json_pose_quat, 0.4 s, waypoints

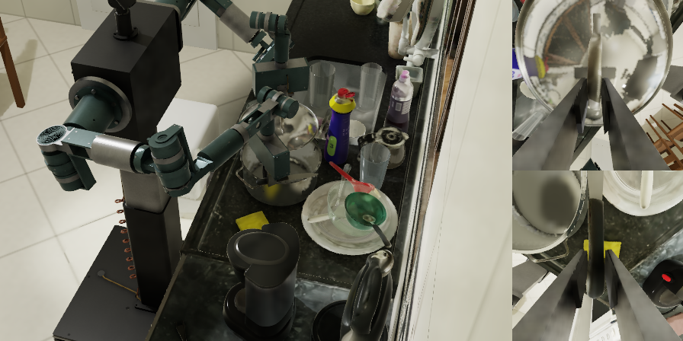R 482 -139 172, 4 4 -100, 68 -73 0, 17. L 442 109 206, 0 -1 -100, -88 -47 1, 13. Base. Head 0 52. Camera 822 -1441 1510, -20 69 -70, 96 28 0
{"right": {"position": [0.482, -0.139, 0.172], "rotation": [0.012, -0.930, -0.367, -0.025], "gripper": 0.017}, "left": {"position": [0.442, 0.109, 0.206], "rotation": [0.004, 0.857, -0.515, 0.000], "gripper": 0.013}, "base": [0.000, 0.000, 0.000], "head": [0.000, 0.908]}

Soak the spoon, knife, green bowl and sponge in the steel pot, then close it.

{"right": {"position": [0.481, -0.128, 0.173], "rotation": [0.015, -0.908, -0.417, -0.026], "gripper": 0.000}, "left": {"position": [0.436, 0.131, 0.207], "rotation": [0.004, 0.857, -0.515, 0.001], "gripper": 0.000}, "head": [0.000, 0.906]}
